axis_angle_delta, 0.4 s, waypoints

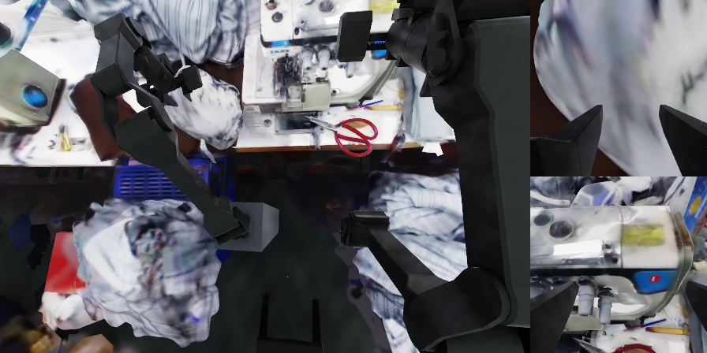R 355 -153 285, 77 2 -63, 1 -100 -2, 86. L 376 351 52, -2 -2 -100, 32 -95 1, 44. Camera 35 2 615, 18 13 -97, 4 -99 -13

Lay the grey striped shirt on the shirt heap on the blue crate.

right position: 0.0 0.0 0.0; rotation: 0.04 -0.67 0.74 0.1; gripper: 8.6
left position: 0.0 0.1 -0.7; rotation: -0.05 0.10 0.99 0.5; gripper: 4.4
